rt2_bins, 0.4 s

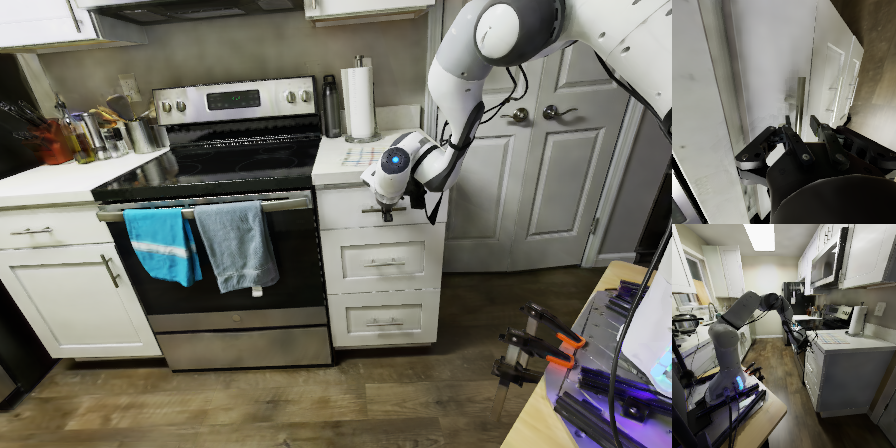R 719 -165 -140, 51 -49 -71, -51 49 -71, 39. Camera 59 607 321, 69 -58 -44, -67 -74 -7

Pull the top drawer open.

0 128 128 128 128 127 128 255
